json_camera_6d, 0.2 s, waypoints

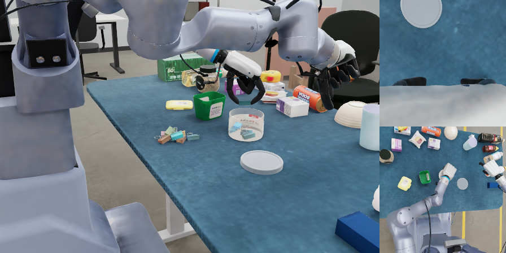R 304 -57 787, 1 85 53, 35 -50 79, 51, tips -21 91 123, -37 133 142, -32 79 89, -45 82 71, -59 81 57. L 151 -66 997, -1 99 10, 98 3 -22, 31, tips -3 95 119, 13 123 144, 18 81 91, 33 83 75, 50 82 65. Camera 413, 0 -93 -38
{"right": {"position": [0.304, -0.057, 0.787], "rotation": [-0.935, -0.177, 0.307, 0.354, -0.496, 0.792], "gripper": 0.051, "thumb": [-0.021, 0.091, 0.123], "index": [-0.037, 0.133, 0.142], "middle": [-0.032, 0.079, 0.089], "ring": [-0.045, 0.082, 0.071], "little": [-0.059, 0.081, 0.057]}, "left": {"position": [0.151, -0.066, 0.997], "rotation": [0.221, -0.098, 0.970, 0.975, 0.029, -0.219], "gripper": 0.031, "thumb": [-0.003, 0.095, 0.119], "index": [0.013, 0.123, 0.144], "middle": [0.018, 0.081, 0.091], "ring": [0.033, 0.083, 0.075], "little": [0.050, 0.082, 0.065]}}

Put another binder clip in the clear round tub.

{"right": {"position": [0.305, -0.057, 0.787], "rotation": [-0.935, -0.176, 0.308, 0.355, -0.497, 0.792], "gripper": 0.057, "thumb": [-0.021, 0.091, 0.123], "index": [-0.037, 0.132, 0.142], "middle": [-0.032, 0.079, 0.089], "ring": [-0.045, 0.082, 0.071], "little": [-0.059, 0.081, 0.057]}, "left": {"position": [0.155, -0.058, 1.002], "rotation": [0.218, -0.091, 0.972, 0.976, 0.029, -0.216], "gripper": 0.016, "thumb": [-0.003, 0.094, 0.120], "index": [0.013, 0.123, 0.144], "middle": [0.018, 0.081, 0.091], "ring": [0.033, 0.083, 0.075], "little": [0.050, 0.082, 0.065]}}
